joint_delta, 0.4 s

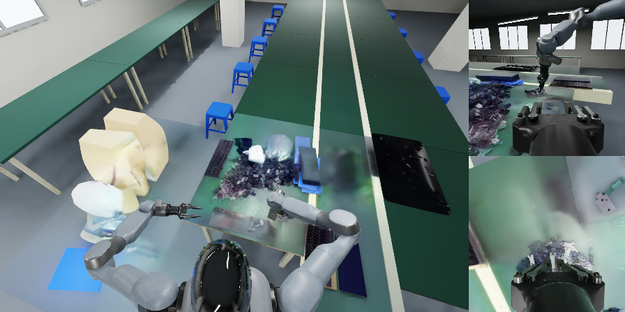R joints 25 43 -84 92 -26 5 -67, 494 -317 33, 15 -27 -95, 51 85 -16, 8. L joints 7 -27 50 -70 -71 -27 77, 440 190 184, 1 -99 -17, -100 -1 -1, 43. Camera -45 -37 1284, 64 2 -77, 1 -100 -2

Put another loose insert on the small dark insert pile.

R499500500500500500500518 L500500500500500500500499
